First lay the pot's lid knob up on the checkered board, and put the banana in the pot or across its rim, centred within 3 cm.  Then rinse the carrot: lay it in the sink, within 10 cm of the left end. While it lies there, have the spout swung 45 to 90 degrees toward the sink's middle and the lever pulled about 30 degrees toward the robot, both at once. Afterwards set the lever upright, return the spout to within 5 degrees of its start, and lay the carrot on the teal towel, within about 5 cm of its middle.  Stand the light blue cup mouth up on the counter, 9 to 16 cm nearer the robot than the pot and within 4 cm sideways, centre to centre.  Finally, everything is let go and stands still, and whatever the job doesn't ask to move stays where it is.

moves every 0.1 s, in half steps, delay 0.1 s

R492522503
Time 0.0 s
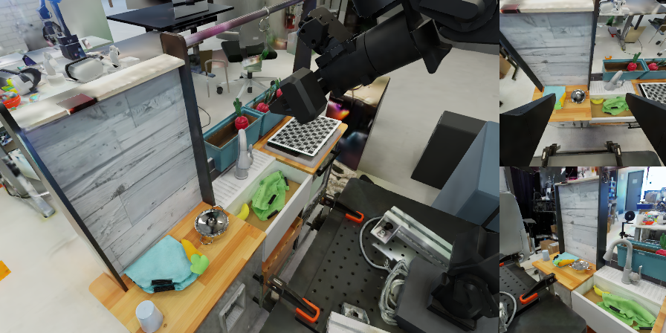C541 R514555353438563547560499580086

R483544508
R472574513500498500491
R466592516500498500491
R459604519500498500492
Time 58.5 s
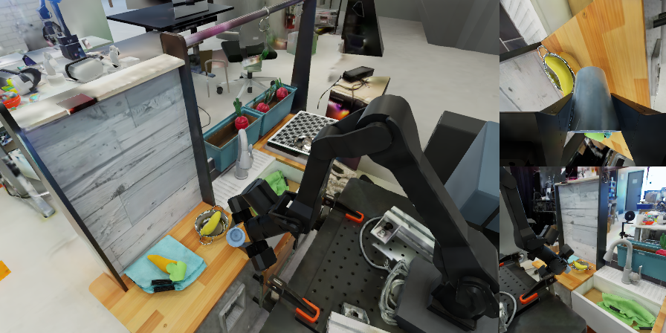C541 R488656355441576528527551419042

R509512507436574526500
R511514507436574524500
R507510509445566523500
R507512507451556520500
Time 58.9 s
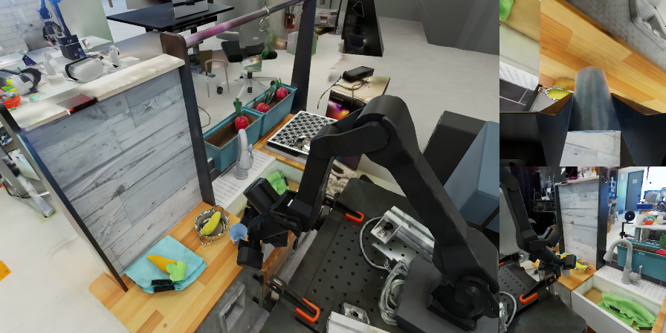C541 R490659357442577527473513405042

R503520504472530511500
R502530502489512505500
R500520500500500500521
R498504502500500500521
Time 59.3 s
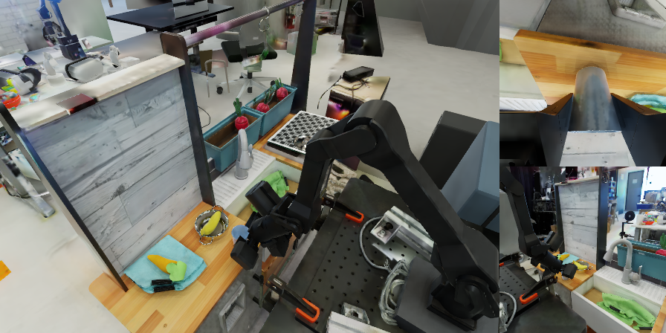C541 R491663357442578526460500409051

R498498502500500500512
hold
hold
hold
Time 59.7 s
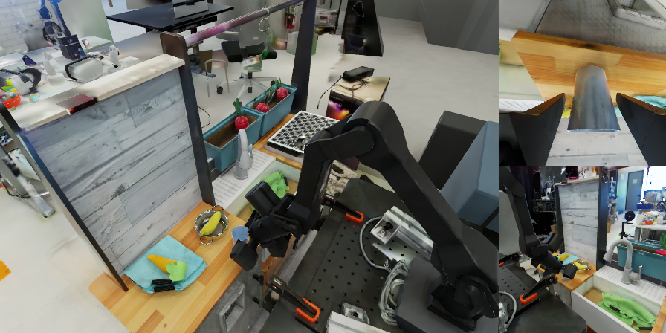C541 R491663358442578526460500409063

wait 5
R504482499
R509466495
R515446492
R519434490
R515420494
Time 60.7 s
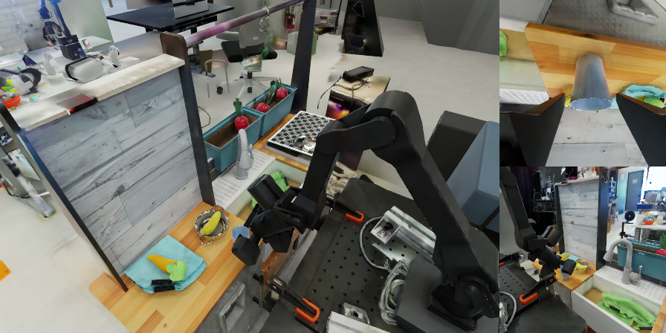C541 R493653357442577526459500409063

R511412493
R506418497
R506430497
R504450499
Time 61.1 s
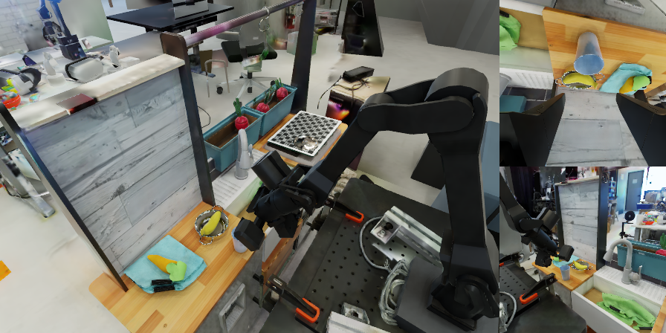C541 R494637356442577526459500409063

R502464498
R502484498
R500494498
hold
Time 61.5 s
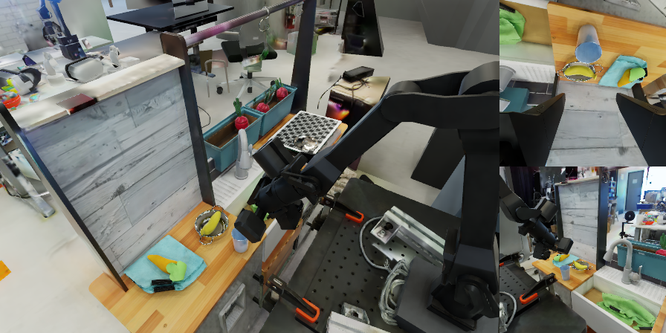C541 R494632356442577526459500409063

hold
hold
hold
hold
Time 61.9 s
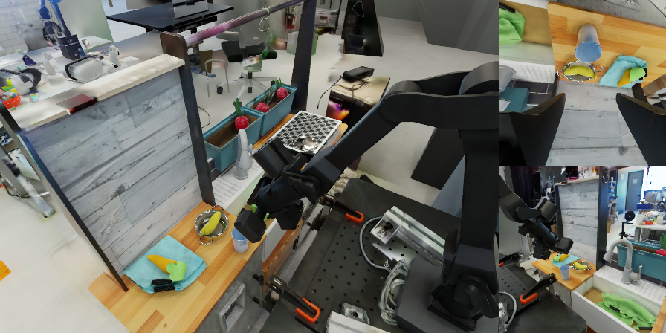C541 R494632356442577526459500409063

hold
hold
hold
hold
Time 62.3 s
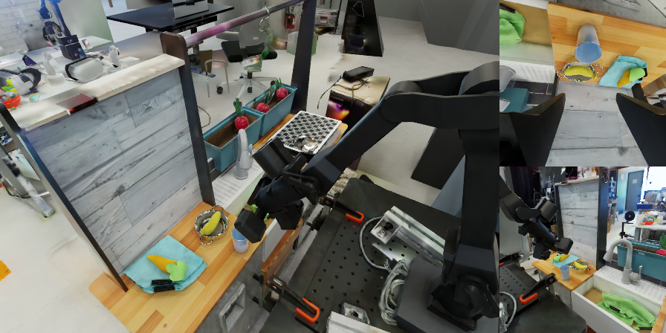C541 R494632356442577526459500409063

hold
hold
hold
hold
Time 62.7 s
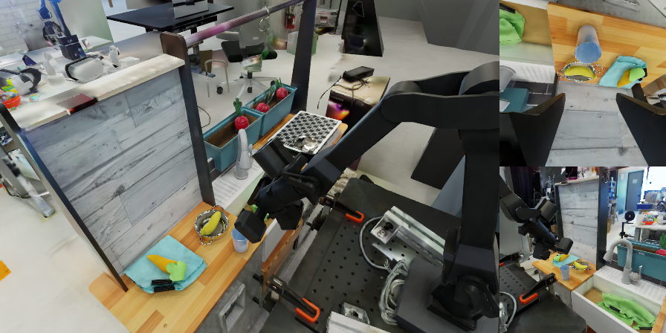C541 R494632356442578526459500409063

done
